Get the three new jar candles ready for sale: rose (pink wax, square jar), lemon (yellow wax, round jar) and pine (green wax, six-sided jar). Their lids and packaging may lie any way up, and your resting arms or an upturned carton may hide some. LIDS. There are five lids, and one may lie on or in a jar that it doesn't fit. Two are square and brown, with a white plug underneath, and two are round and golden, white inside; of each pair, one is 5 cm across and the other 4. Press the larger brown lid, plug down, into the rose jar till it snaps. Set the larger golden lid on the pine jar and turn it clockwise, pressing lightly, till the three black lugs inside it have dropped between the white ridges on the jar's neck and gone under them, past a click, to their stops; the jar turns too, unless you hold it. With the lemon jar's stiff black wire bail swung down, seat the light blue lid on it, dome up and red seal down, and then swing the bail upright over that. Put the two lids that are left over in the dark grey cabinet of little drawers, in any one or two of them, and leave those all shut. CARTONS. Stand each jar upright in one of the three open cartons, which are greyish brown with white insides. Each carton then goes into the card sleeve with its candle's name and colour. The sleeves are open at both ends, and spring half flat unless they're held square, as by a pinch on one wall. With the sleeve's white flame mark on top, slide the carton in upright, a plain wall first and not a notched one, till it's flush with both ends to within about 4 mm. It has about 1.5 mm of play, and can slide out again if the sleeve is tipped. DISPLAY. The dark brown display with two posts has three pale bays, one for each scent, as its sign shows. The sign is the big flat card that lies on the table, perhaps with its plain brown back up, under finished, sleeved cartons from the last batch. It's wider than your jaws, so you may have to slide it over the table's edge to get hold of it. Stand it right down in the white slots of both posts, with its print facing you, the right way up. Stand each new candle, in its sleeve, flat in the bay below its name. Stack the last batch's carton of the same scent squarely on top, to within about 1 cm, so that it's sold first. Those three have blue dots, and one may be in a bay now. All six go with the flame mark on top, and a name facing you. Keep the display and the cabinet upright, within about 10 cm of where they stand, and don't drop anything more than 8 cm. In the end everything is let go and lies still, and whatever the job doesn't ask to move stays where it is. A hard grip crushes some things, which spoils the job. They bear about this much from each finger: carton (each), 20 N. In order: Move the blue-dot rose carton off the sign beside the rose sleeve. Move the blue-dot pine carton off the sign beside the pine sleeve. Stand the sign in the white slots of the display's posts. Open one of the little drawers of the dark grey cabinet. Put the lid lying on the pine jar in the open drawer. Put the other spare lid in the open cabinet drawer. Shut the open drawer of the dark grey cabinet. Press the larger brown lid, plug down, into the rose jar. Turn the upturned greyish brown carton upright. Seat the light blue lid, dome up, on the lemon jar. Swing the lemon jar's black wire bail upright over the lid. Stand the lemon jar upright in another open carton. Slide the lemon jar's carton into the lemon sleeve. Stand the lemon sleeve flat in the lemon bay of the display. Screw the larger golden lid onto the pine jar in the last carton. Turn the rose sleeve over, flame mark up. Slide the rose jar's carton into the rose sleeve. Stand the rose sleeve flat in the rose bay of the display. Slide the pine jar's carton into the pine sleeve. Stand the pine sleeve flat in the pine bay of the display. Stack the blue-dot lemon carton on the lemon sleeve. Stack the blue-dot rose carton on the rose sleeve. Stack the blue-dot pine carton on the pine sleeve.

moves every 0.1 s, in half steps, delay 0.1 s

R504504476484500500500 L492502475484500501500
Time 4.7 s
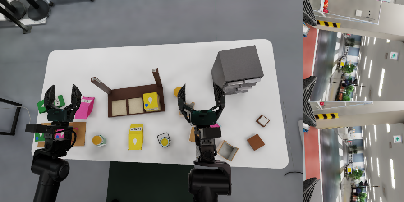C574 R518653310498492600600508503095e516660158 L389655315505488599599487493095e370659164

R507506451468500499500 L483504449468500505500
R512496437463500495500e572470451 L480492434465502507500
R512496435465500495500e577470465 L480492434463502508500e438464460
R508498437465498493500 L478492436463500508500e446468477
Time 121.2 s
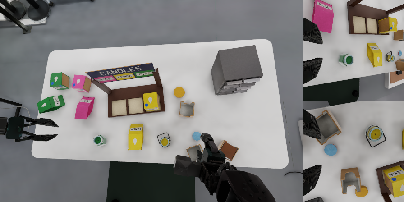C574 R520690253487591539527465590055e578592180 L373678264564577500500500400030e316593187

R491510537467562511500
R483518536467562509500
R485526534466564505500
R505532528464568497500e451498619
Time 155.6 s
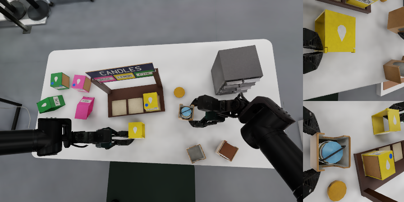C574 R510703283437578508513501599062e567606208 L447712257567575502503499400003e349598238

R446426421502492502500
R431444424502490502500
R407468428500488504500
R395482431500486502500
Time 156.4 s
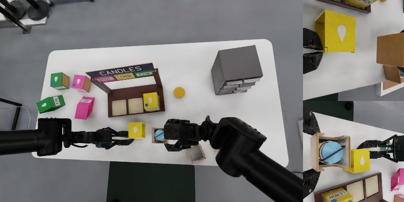C574 R482695260437577500500500600062e571603202 L447712257567575502503500400003e349598238

R464574546
R467564537498498502500
R474544519
R476526506
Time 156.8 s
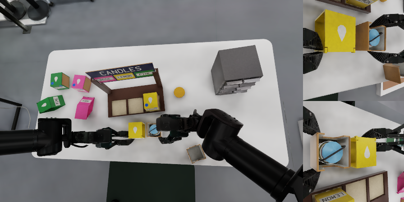C574 R475709267437577498498500600062e563612212 L447712257567575502503500400003e349598238

R482510502
R486504501
R490500501
R492496501
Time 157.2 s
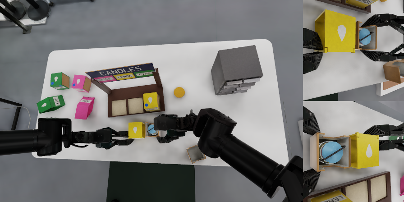C574 R473713267437577498498501600062e561614214 L447712257567575502503500400003e349598238

R494494503
R496494502
R496492502
R498494502
R498494502
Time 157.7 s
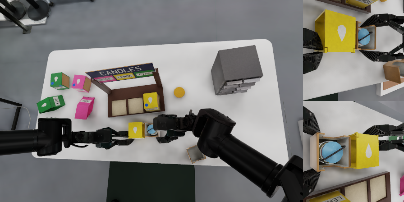C574 R472713267436577498497501600062e560615214 L447712257567575502503500400003e349598238

hold
hold
hold
hold
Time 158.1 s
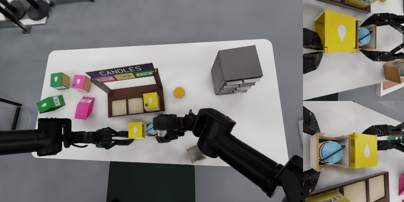C574 R472712268436577498497500600062e560614214 L447712257567575502503500400003e349598238

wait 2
R502500498501500494500
R502498498501500488500
R498498498501498488500
R494498501501498490500
R488500499501500494500
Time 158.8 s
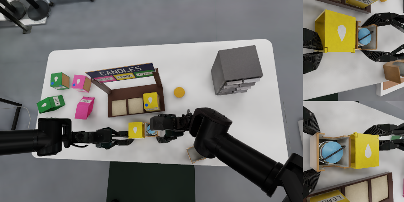C574 R472712268442581498497500600062e560613215 L447712257567575502503500400003e349598238

R486500497
R490498497
R494494499
R492498501498500504500
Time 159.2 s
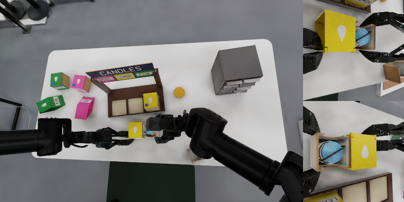C574 R471711267443582499497500600062e560613216 L447712257567575502503500400003e349598238

R488504501499500510500
R486506501499500514500
R486506499499500512500
R492504499501500506500
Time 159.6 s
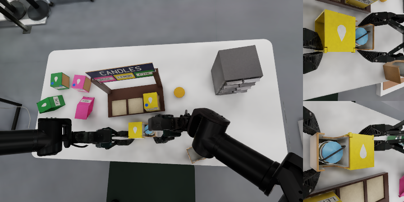C574 R469712267438578498497500600062e560614215 L447712257567575502503500400003e349598238

R496502500
hold
hold
R486502499
R476502500
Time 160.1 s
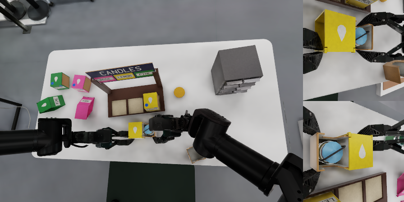C574 R468712267437577498497500600062e559615215 L447712257567574502503500400003e349598238

R472500499
R476500498
R480500500
R486500499
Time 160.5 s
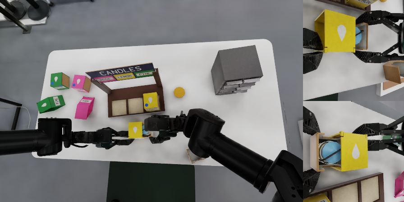C574 R464712267436577499497500600062e558616217 L447712258567574502503500400003e349598238

R488500499
R486500499
R482500500
R484500500
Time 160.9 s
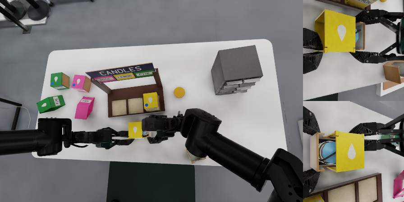C574 R462712267436577498497500600062e557616217 L447712258567574502503500400003e349598238

R490500499
R496500500
R498502500
hold
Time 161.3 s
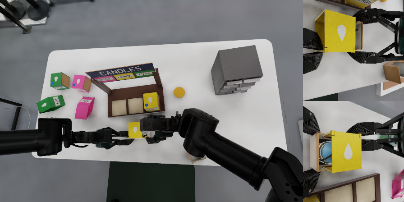C574 R460712267436577498497500600062e556617218 L447712258567574502503500400003e349598238

R498502500500500500515 L498502502500500500514
R500502500500500500515 L498502502500500500510
R500502500500500500512 L500498500500500500507
R500502498500500500505 L502496498
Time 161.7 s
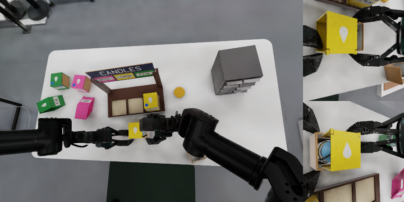C574 R460712267436577499497500600073e556617218 L446713258566575502503500400011e349599238

L502496500
hold
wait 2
R508490499 L492490501
R516480500 L482480500
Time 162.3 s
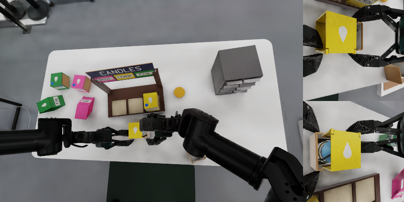C574 R460712267436577498497500600076e556616218 L446712258566575502503500400012e349598238

R531466505 L470466499
R539458506 L462456498
R533452507495510494519 L448442499
R524450504491520491519 L438432500
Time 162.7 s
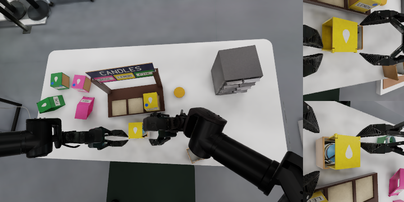C574 R465706267437577498498501600077e560613216 L440705257566575501503499400012e342593233

R498454502489538485516 L414432500
R488466501484556477507 L395438498
R473476492484558477500 L398444500
R469482495488556479500 L412444500
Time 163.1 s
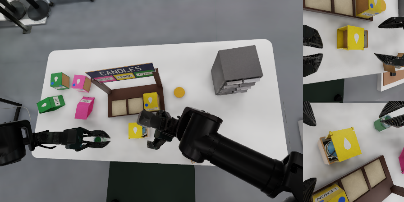C574 R466699267449585509532510594095e560610217 L422693255566575501502499400012e328585218

R473492494489554485500e456556518 L440456504
R482494498493536493500e469546507 L474476506
R481498494491540491500 L482484504
R482496498495552488500 L486490499
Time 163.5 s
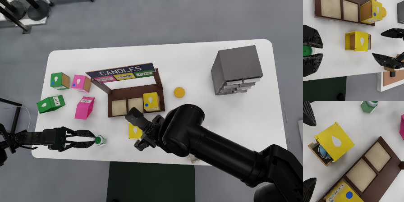C574 R462698266463591519563510577095e553618221 L411686255566575502503500400012e321585205

R479496494495540494500 L494496503
R483500490495542492500
R484494496499558490500
R470492483499564492500
